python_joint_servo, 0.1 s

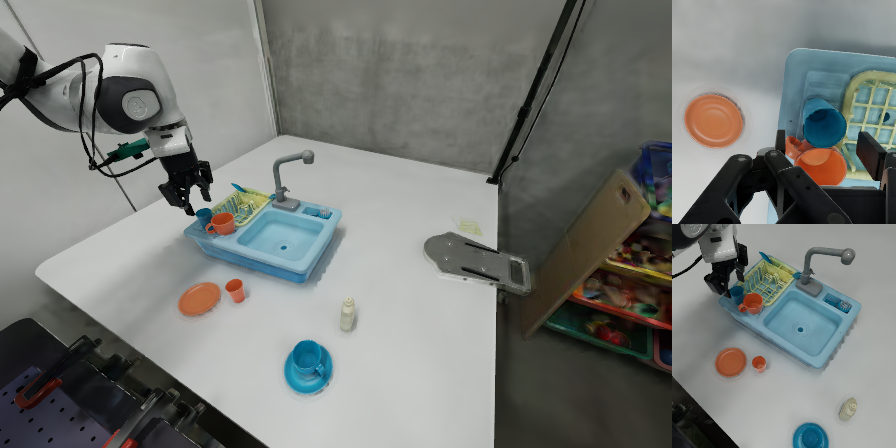R joints 26 27 -8 -121 6 147 95, 552 170 183, 0 -1 -100, 99 17 0, 63. Camera 212 -390 564, 70 34 -63, 43 -90 0
arm.servo_j([0.448, 0.467, -0.142, -2.118, 0.106, 2.564, 1.655])
arm.gripper.move(0.063)

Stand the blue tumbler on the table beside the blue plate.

arm.servo_j([0.443, 0.484, -0.136, -2.088, 0.120, 2.545, 1.654])
arm.gripper.move(0.062)
